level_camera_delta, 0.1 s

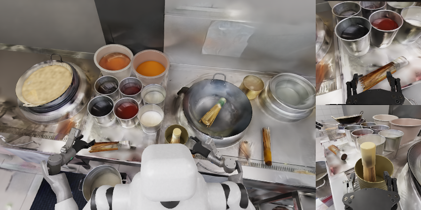R 189 1087 435, -78 19 60, 61 2 79, 72. L -403 1065 448, 28 59 75, 94 0 -35, 72. Camera 1293, 1 84 54, 100 -1 0

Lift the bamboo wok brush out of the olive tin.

R497502501500499500500
